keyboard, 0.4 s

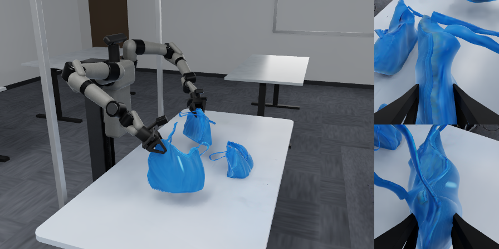R -89 584 1303, 74 67 8, 10 1 -100, 34. L 66 590 1760, 17 64 -75, -98 3 -20, 37. Camera 820, 0 34 94, 100 0 0

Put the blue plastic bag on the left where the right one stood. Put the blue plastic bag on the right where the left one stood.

R> a7 r10 s18 e1 x7 L> a17 r1 s45 e2 x7
